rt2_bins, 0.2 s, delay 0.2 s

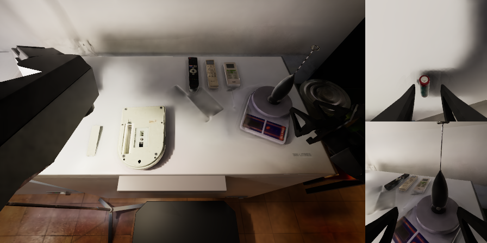R 482 -330 155, 94 33 -9, 32 -95 -4, 83. L 641 415 24, 30 -25 -92, 80 59 10, 35. Base. Camera 219 22 530, 51 -1 -86, -1 -100 0

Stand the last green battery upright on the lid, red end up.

0 128 128 128 128 128 128 42 128 128 127 128 128 128 163 128 128 128
